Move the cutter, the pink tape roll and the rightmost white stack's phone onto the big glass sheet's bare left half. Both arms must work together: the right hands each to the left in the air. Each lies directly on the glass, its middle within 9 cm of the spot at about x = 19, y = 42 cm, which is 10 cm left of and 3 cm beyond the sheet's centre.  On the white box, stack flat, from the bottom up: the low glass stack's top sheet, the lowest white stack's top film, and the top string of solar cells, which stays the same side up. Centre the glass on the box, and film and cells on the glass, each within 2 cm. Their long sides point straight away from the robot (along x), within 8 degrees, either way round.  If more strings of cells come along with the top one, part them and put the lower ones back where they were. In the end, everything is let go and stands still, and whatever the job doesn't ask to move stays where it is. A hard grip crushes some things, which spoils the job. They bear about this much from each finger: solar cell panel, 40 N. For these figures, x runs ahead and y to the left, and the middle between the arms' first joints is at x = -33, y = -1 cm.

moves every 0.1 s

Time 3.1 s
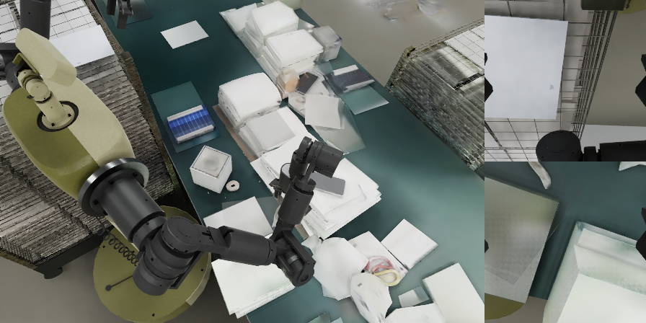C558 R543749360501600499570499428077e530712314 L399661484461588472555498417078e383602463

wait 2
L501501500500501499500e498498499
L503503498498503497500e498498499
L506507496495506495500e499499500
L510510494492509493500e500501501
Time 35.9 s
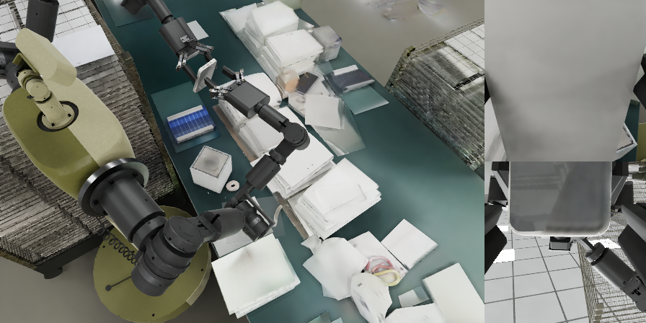C558 R480682449432505573427500432062e500720346 L474693456557551436427496431076e385607470

L474592535512499519490e512524519
L464604542515500521490e513529521
L453612550518501522490e514534523
L444614557521502523490e513538523
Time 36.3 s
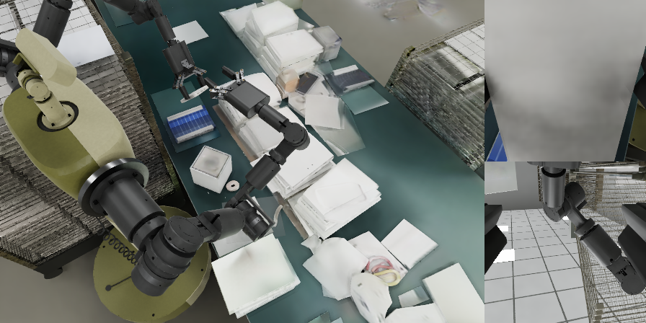C558 R480682449432505573427500432062e500720346 L460735474537579451430490430076e391620478

L437609562522503522490e512542522
L434601566523506520490e510544521
L435591566522508518490e508546519
L439579563521510515490e506546516
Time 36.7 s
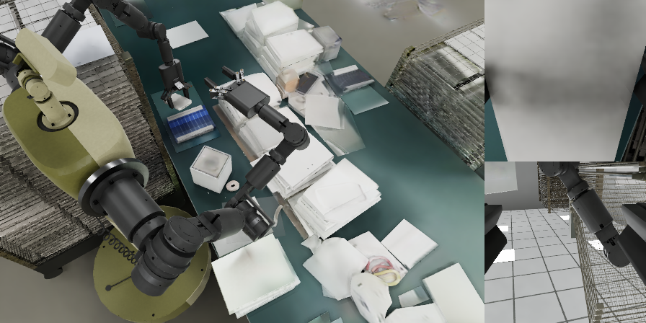C558 R480682449432505573427500432062e500720346 L429783504505598483426492433076e395640488

L446568559520511512490e503543514
L455556552518511509490e501539511
L464545544515511506490e500535508
L473535534511510505490e499529506
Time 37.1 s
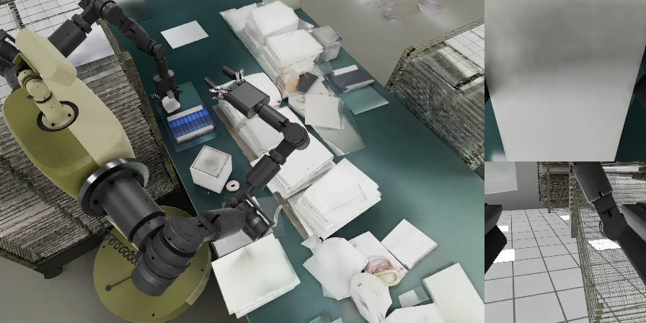C558 R480682449432505573427500432062e500720346 L411805525492599508417497444076e396656492

L482525523508507503490e499522504
L490514513505505502490e499513502
L496505504e499505501
hold
